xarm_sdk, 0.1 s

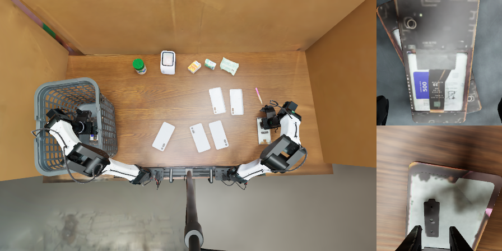R 292 -456 35, 2 2 -100, 17 -98 -2, 24. L 252 559 96, 1 1 -100, 0 -100 -1, 95. Camera 141 1 1019, 15 0 -99, 0 -100 0
right.set_servo_cartesian([292.3, -456.2, 35.5, -179.0, -1.3, 9.9])
right.set_gripper_position(215)
left.set_servo_cartesian([252.5, 559.2, 95.6, -179.3, -0.4, 0.1])
left.set_gripper_position(845)

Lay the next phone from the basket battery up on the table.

right.set_servo_cartesian([292.4, -456.3, 35.6, -179.0, -1.4, 9.9])
right.set_gripper_position(214)
left.set_servo_cartesian([248.8, 560.5, 81.3, -180.8, 0.6, 0.1])
left.set_gripper_position(850)
